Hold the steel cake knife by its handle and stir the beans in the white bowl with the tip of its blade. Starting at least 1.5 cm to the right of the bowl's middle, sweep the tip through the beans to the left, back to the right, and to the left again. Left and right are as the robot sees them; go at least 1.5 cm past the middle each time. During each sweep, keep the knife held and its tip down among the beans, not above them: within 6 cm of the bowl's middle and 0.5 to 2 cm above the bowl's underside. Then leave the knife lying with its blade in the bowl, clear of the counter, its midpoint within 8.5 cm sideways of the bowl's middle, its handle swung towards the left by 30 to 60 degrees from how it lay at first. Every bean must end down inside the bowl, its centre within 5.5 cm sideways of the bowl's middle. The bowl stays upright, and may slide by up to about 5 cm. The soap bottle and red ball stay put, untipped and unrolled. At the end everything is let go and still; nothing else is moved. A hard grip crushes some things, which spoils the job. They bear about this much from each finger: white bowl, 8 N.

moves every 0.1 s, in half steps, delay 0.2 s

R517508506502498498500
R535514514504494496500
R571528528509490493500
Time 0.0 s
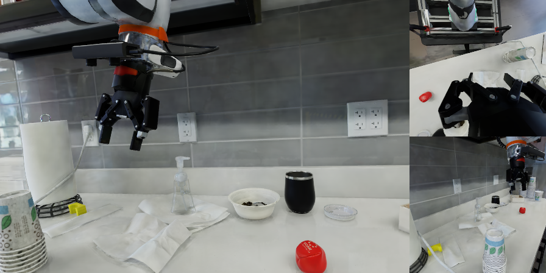C506 R454518368474595482416487553084e426416276

R604538538511484489500
R631544549514480487500
R646544557516478488500
R654538562516476486500
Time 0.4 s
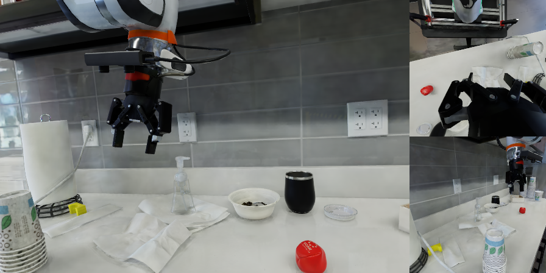C506 R465523372479597487413488548084e429415280

R658532564516474486500
R657522566516474484500
R659516569516474484500
R659514569516474484500
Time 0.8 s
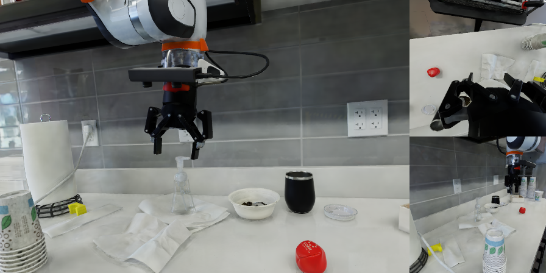C506 R486528380487599495408490537084e435415290

R661516569516474484500
R650518563514474483500
R638520560514476485500
R613518553511480489500
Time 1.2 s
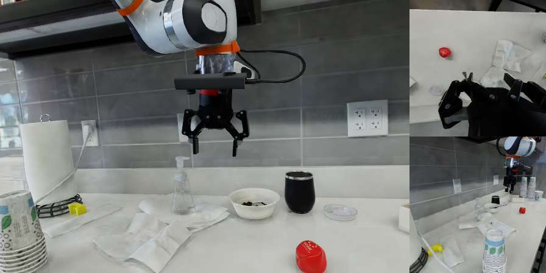C506 R508530389495600503404495526084e442417300

R593516547511484491500
R570512538509488495500
R553508532506490497500
R537504526506494499500
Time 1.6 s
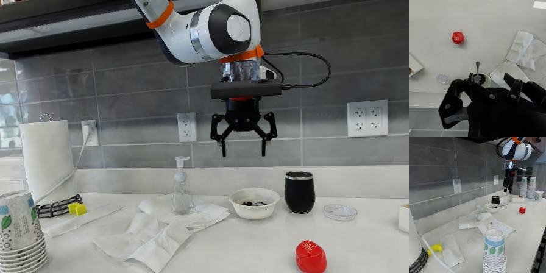C506 R523533394501600507402499518084e448420307

R528500521506494499500
R520498516506496499500
R517498514
R513498512
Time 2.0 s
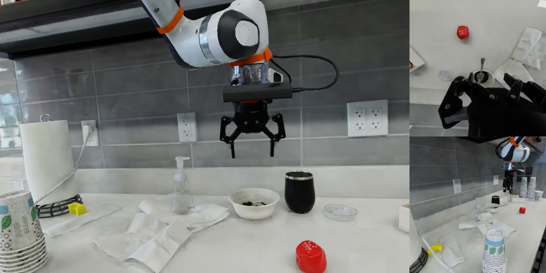C506 R526534396502600508401500515084e450421310

R511498509
R509498509
R509498509
R507500507
